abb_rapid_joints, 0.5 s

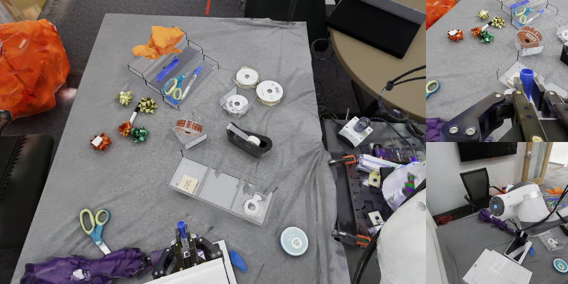R joints 30 33 7 -93 -59 95 -53, 622 180 271, 28 -80 -53, -94 -34 1, 16. Camera 555 261 852, 3 -45 -89, -100 -6 0
MoveAbsJ [29.8,32.9,6.8,-92.8,-58.6,94.8,-52.8], vmax, fine, tool0;
g_MoveTo 15.9;

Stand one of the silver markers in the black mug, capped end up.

MoveAbsJ [31.6,38.9,7.1,-90.9,-58.9,95.7,-48.0], vmax, fine, tool0;
g_MoveTo 0.0;
